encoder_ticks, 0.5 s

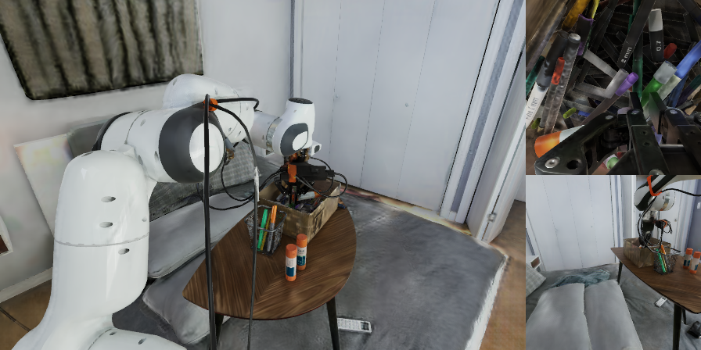R joints 24 23 -22 -94 15 121 -38, 682 79 66, 6 8 -100, -58 81 3, 15. Camera -55 -319 603, 72 51 -47, 57 -82 -2
2324,2313,1794,976,2221,3425,1618,15

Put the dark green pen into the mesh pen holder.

2324,2319,1794,976,2221,3437,1610,16
